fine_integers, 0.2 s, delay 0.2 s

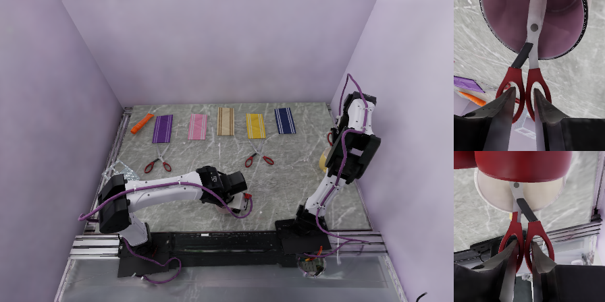R 221 -478 146, -17 -3 -98, -38 -92 10, 17. L 139 43 127, 34 -3 -94, -89 31 -33, 22. Camera -203 -2 923, 55 -4 -84, -11 -99 -2
22071,-47843,14553,30061,-6068,-2517,1657,13909,4251,12738,-16714,23190,-3323,2242

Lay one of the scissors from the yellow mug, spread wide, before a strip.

22078,-47837,14555,30059,-6072,-2512,0,13942,4494,12609,-16654,23155,-3217,0
